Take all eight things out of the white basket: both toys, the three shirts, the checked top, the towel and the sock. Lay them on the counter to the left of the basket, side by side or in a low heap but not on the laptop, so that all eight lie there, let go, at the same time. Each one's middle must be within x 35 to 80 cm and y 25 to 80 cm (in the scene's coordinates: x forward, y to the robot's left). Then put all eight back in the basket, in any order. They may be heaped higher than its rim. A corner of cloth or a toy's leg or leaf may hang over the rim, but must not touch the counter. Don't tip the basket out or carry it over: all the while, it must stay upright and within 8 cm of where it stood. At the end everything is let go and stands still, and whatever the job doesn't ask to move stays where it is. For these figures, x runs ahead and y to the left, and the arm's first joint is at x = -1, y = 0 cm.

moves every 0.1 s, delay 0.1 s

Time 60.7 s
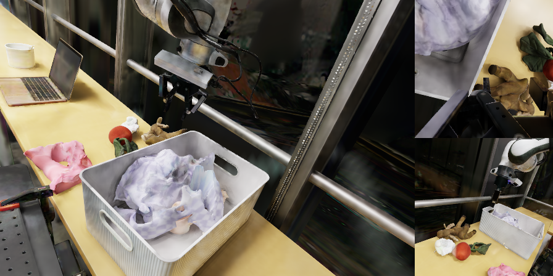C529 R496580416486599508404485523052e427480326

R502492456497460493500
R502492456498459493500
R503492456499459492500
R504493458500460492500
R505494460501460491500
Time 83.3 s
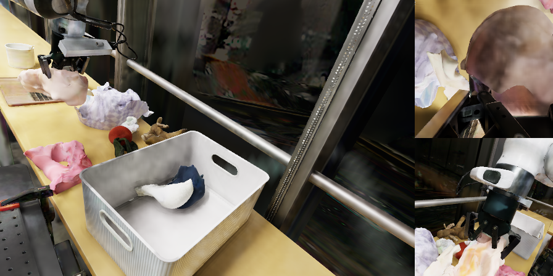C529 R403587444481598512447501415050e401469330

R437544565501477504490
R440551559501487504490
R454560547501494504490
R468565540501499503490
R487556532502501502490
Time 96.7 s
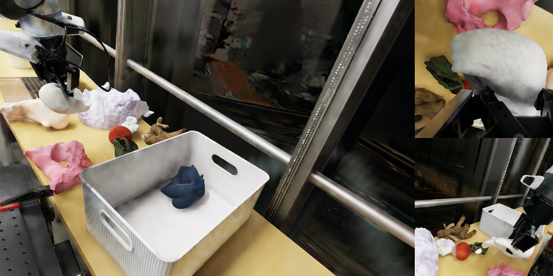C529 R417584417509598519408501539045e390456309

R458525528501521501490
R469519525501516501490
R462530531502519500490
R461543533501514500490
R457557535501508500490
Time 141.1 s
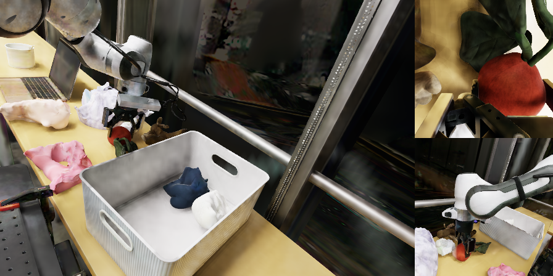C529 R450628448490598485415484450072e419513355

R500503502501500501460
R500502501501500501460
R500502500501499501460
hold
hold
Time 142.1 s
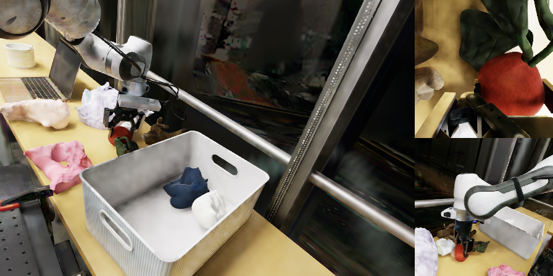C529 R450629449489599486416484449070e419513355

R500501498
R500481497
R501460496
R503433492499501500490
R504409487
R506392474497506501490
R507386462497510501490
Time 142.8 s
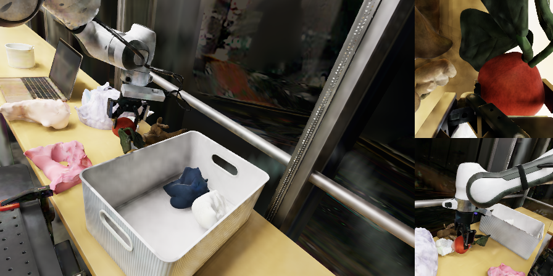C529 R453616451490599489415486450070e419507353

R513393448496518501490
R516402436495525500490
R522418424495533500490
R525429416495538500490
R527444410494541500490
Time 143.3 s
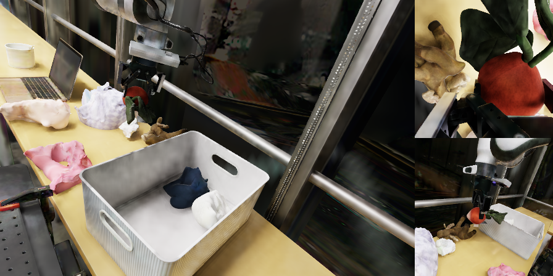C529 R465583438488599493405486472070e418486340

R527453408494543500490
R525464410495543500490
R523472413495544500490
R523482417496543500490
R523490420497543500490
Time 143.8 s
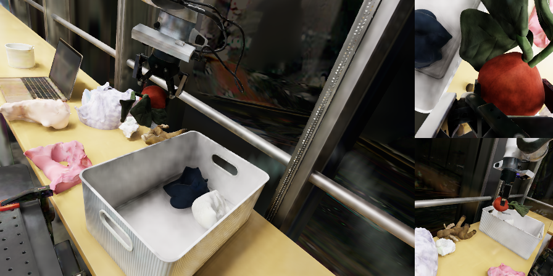C529 R482571408485599496404486524070e417471324

R523504424498542500490
R523515427498540500490
R518535436498530500490
R513550446498521500490
R503568465498511500490
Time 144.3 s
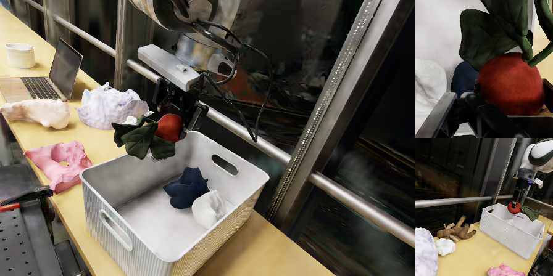C529 R497578381485599502425487564070e418467315

R497581481499505501490
R492584494
R492583500
R493565503
R494548505
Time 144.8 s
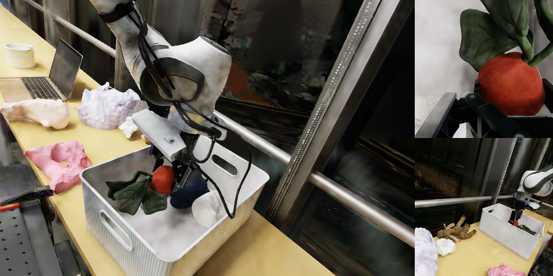C529 R499610372485599501429488570070e426475319

R495527507
R497513508
R498507509
R498508510
R498508509
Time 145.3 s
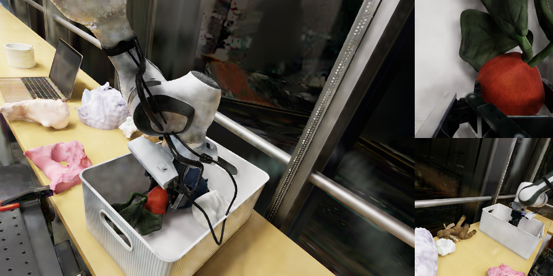C529 R498624372485599501429489570070e431482323

R498507509
R498503509
R498498509
R498495509501499501519
R498494509501499501519
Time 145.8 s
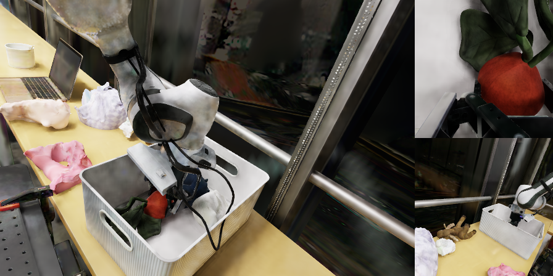C529 R498628372486599501429489570070e432484325

R497494508501499501519
R497494508501499502512
R497494507
R498495503
R497497500
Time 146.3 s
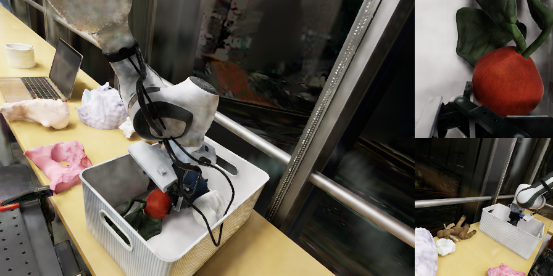C529 R498627374486599502429488569088e432484325

R497498498
R497498498
R498498498
R499499499
hold
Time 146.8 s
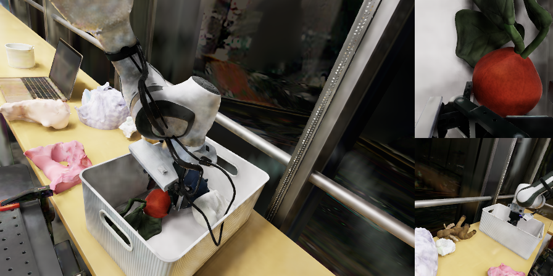C529 R497627374484599502429487569088e433484324

hold
R500479499
R500458499
R500432500
R499412499
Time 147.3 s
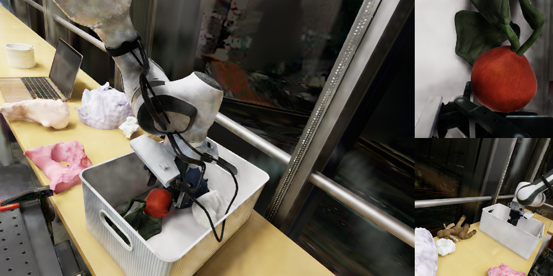C529 R497622375483599502429486569088e431482323

R498405502499502498500
R498405505499503498500
R497422523499511498500
R496438541500518498500
R496461565502527498494
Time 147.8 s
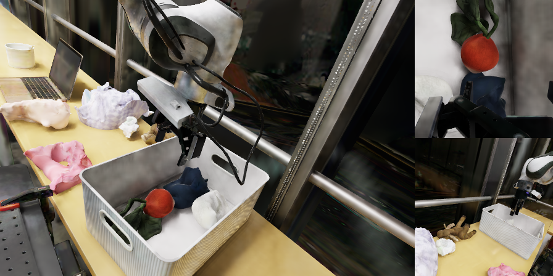C529 R498588380483598506431484571088e421470316

R496478583505534499494
R497496592506538499487
R501510596507539497492
R506522597507539496485
R508529597507539495492
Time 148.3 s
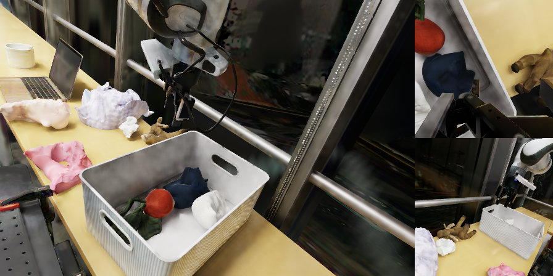C529 R495578409490598518464480591072e418472323

R509531594507539494490
R511531592507538494500
R511529585506535493500
R512527578505532493500
R512522564504525493500
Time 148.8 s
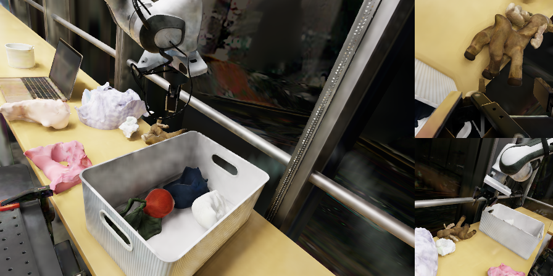C529 R493587438502597526501474597061e419483337

R513518554502519493500
R514512537501511494500
R514508525501505495500
R513505514500503496500
R511503507499502497500
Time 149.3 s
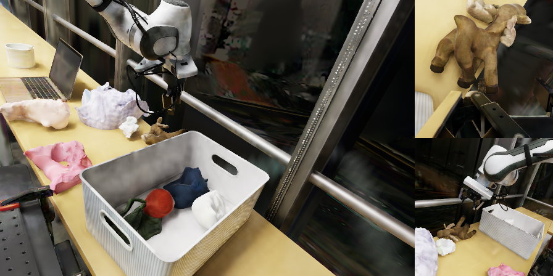C529 R494593456511595528519470594061e417495348

R508502505499502497500
R505502503499502498500
R504502502499502498500
R503503502499502498500
R502503501
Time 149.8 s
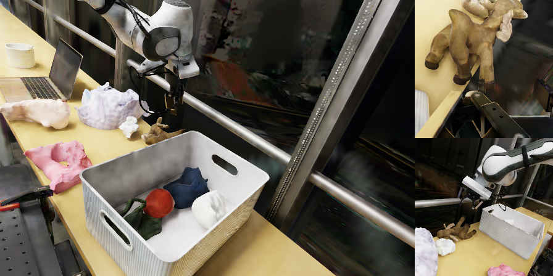C529 R496593457512595528519470593061e418497349

R500502501
hold
hold
hold
hold
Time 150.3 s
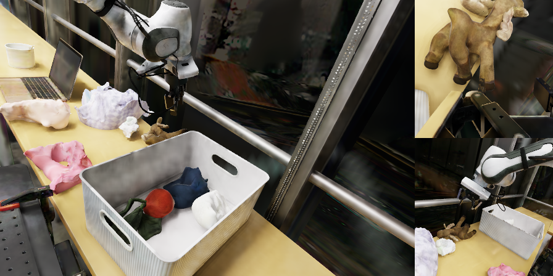C529 R496594457514595527520471593061e418499350

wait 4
R508516500
R516533500502500500500
R525546501
R532553503504500499500
R524551506505499500500
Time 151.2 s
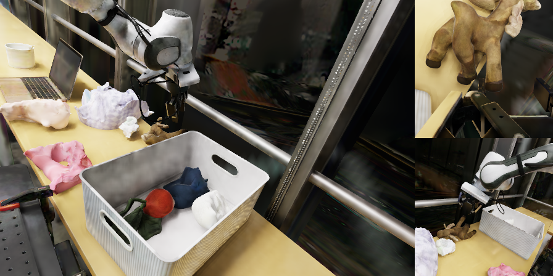C529 R500601455515596526521472594061e419502351

R514545509505498500500
R505533511505498501500
R501523512505497501500
R500513512505498502500
R501508510504498502500
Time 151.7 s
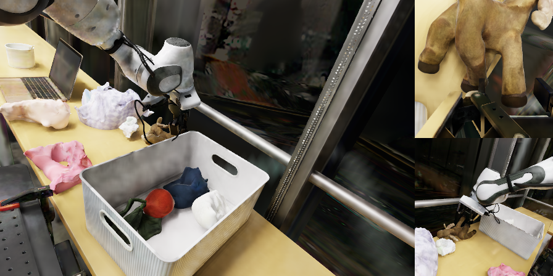C529 R504617455516595526521471593061e423513353

R502504508504498502500
R502503507504498502500
R502502506504498502500
R501502505504498502500
R501501505504498502460
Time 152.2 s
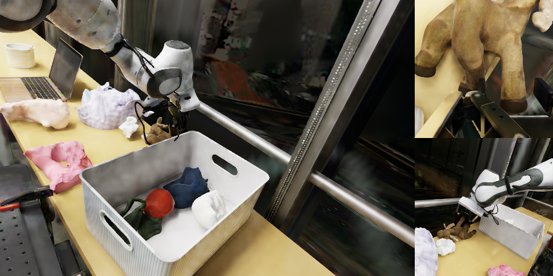C529 R504618456516595526521471593061e423515353

R501500505504498502460
R501500505503499501460
R501500503502499501460
R500501503502499500463
R499501503502499500472
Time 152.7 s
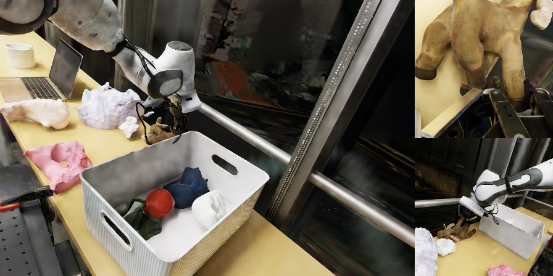C529 R504618456515595528521469593028e424516353

R499501503502499500472
R500501502501499500472
hold
hold
hold
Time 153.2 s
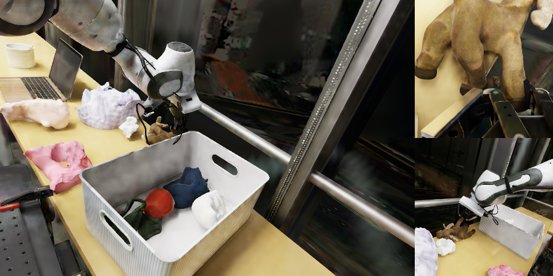C529 R504618457514594530520468593028e424516353

hold
R500480500
R500459500
R499432499
R497410496
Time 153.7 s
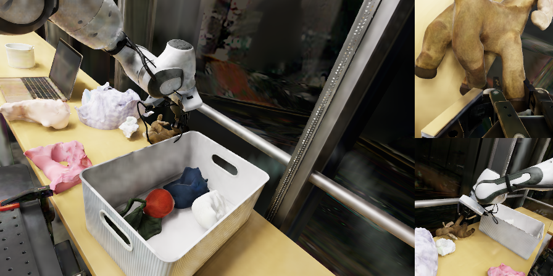C529 R505614459515594531519466592028e424514352

R494397490497501502490
R493392485496501502490
R492397476495500502490
R492403468494498502490
R493418451493489501490
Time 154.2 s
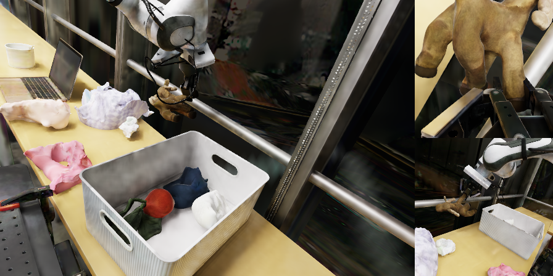C529 R506577461514592535518463591028e422499347

R494430436493481500490
R496453418493471500490
R493470407494463501490
R488485404494460503490
R484493405495459503490
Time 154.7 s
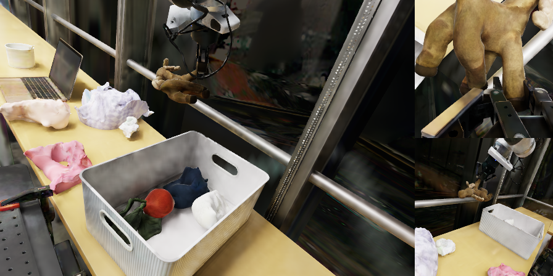C529 R510555442507593535487466593027e422483335

R481499409496459503490
R479502412496459503490
R479506414497459502490
R480508415497459502490
R481513415497459502490
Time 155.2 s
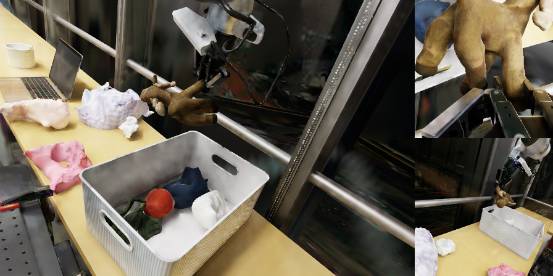C529 R512556412489595530441470575027e424474321

R482517415497459502490
R483526415497460502490
R484532415497460501490
R485544416496465501490
R485553418496469500490
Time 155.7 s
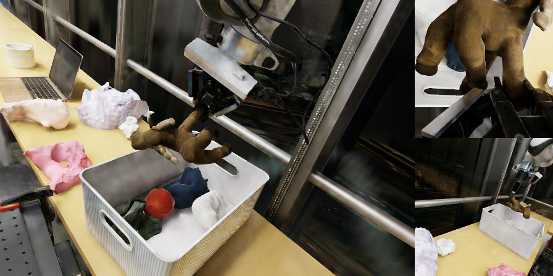C529 R512566385476595522411470535027e427472313

R485566431495482501490
R488577444496494500490
R490583465496500499490
R490584480496501499490
R490567491497500500490
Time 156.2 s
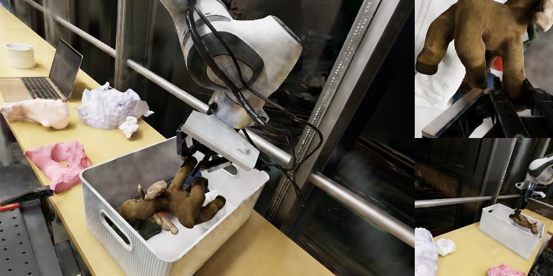C529 R511593366472595516407470519027e431475311

R492550496
R494531497
R496518496
R497514495
R497514495
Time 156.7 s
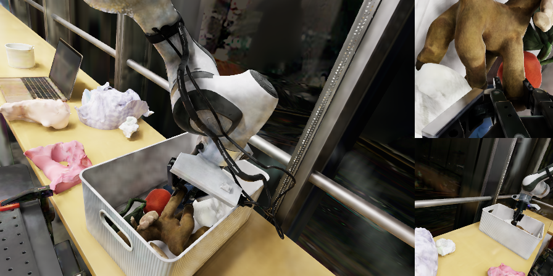C529 R509612365472595514406470518027e437482314

R497513495
R496512495
R496508496
R497503496
R497499496499501500526
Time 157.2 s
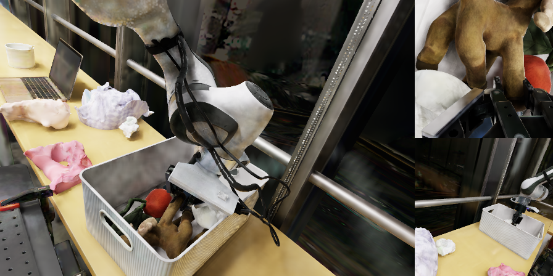C529 R509616365472595514406470518026e438484315

R497498496499501500526
R497498496499501500526
R497498495499501500517
R497498495499501500508
R497498495
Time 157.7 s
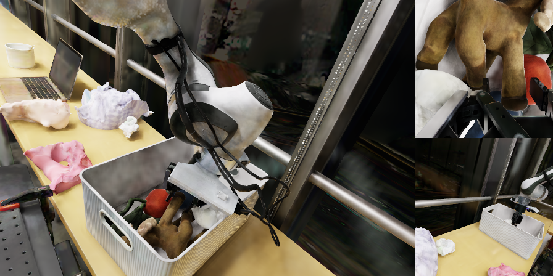C529 R509617365472595515406470518052e438484315

R497498495
R497498496
R497498496
R497498497
R498497499
R498498500
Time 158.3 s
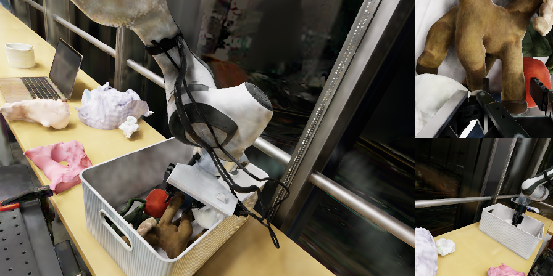C529 R509617364472595514407470519052e438484315

hold
hold
hold
hold
hold
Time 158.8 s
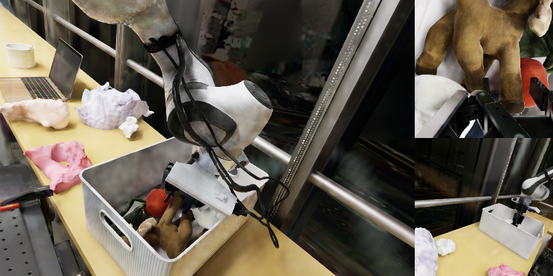C529 R508616364472595514407470519052e438483314

hold
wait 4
R501481501
R500461503
R494440514
R486424522499500500500
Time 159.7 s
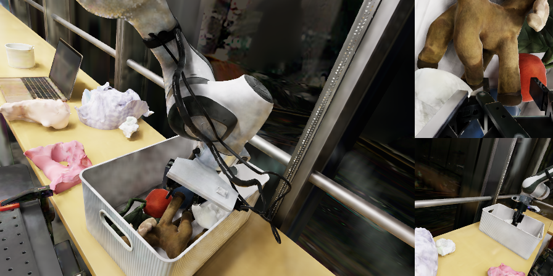C529 R509612365474595515406471520052e436481314

R474426541498502499500
R465435554498504497500
R457457565497505496500
R453474570496506495500
R456492572496507494500
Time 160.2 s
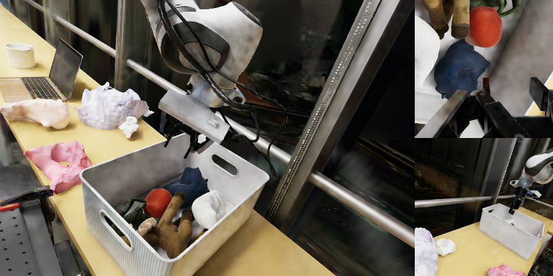C529 R500588386479596517407475525052e424472316

R460502573497507492500
R463509572497507492496
R466513572497507492500
R469518574497507492495
R472521577497507492500
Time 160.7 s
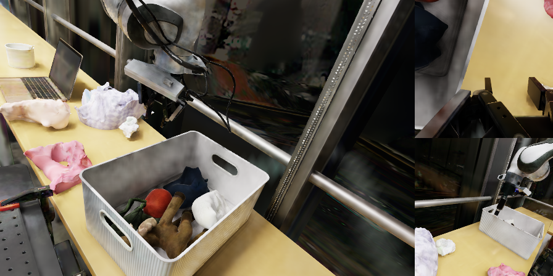C529 R484586412488598517407483534048e416471324

R474524580497507492500
R476527582497507492500
R479529582497507492500
R481531582497508492500
R485530576497507492500
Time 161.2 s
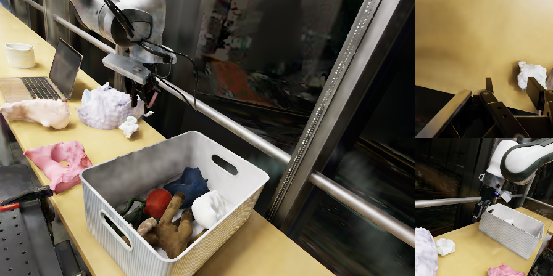C529 R466593443499599515410492543046e411481339

R488529570497506493500
R494525557497504495500
R498521545496503496500
R505515529496501498500
R509510517496501498500
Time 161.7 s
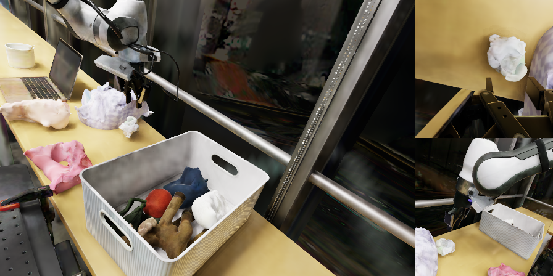C529 R456601465505599515413497549046e407495353

R511507508497500499500
R511505502497500499500
R509504500496500499500
R508504499496500499500
R508505498496500499500
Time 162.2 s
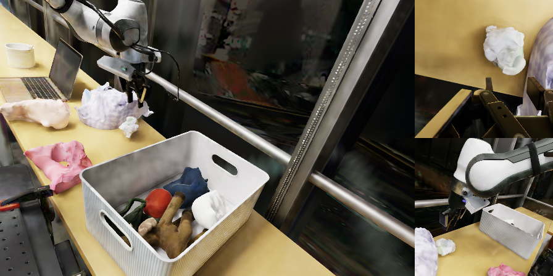C529 R457602469506599515413498549046e408500355

R507504500
R505502501
R503499502
R502498502
R501497501
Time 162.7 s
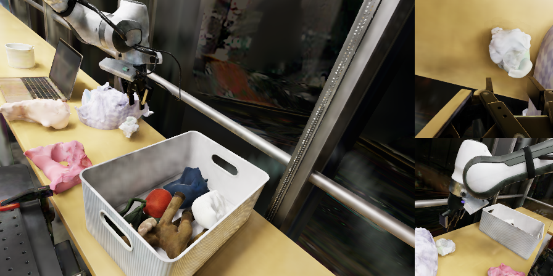C529 R459604469508599512413501549046e408503356

hold
hold
R498500499
R498501499
R498501499
R498501499
R498500499
R499500499
R499500498
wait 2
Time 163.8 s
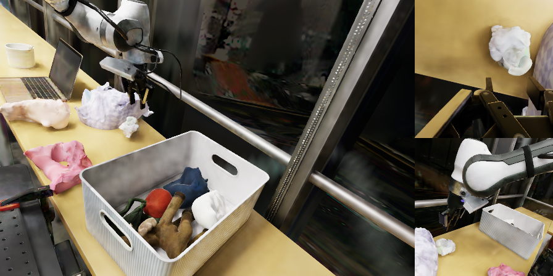C529 R459603469507599512413500549046e408503356

R499521495499498498500
R499541492499497496500
R499557492499496494500
R499564494500496493500
R500556499501497494500
R501545503501499496500
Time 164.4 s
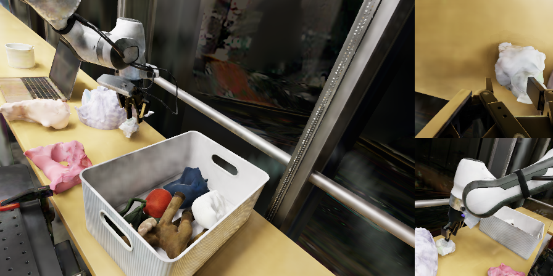C529 R458619465510599509411504546046e409507358

R504526506502500497500
R506511508502500497500
R507501511503500497500
R507498511503500497500
R507498510503500497500
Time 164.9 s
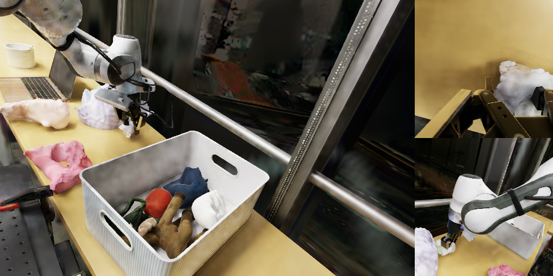C529 R457629464510599508411505546046e409512359

R506499509502500497500
R506499509502500497460
R506499509502500497460
R505499508502500497460
R503501506501500498468
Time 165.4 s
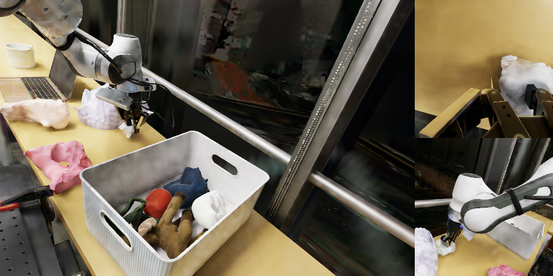C529 R458628464511599509411505546032e409513360

R500501504501500499478
R500501502501500500488
R499501500500501500490
R500501499500501501492
R500501499500501501492
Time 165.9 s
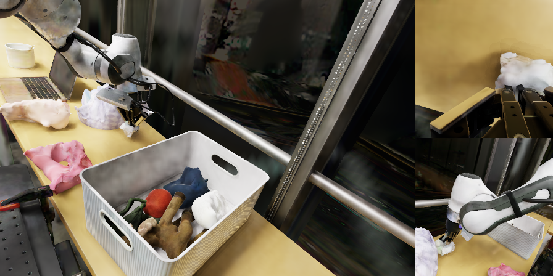C529 R459628466513599510411507545008e408514360

R499501499500500501492
hold
hold
hold
hold
hold
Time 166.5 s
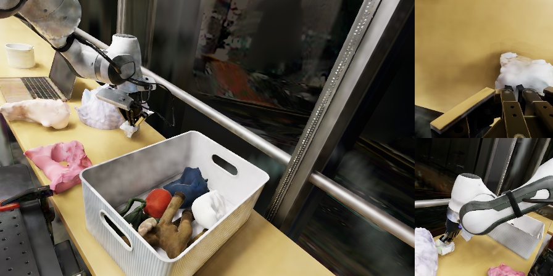C529 R459628466513599511412507546007e408513360

R499480499
R499460499
R499432498
R499410495
R499397486
R499393477497498501493
R505404457496493501493
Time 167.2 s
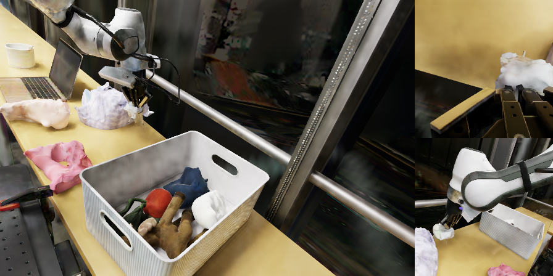C529 R461605470514598513412506547007e407503356

R510416439496489502493
R518434418496481502493
R523446404496475503493
R522456396497471504493
R519462395498469504493
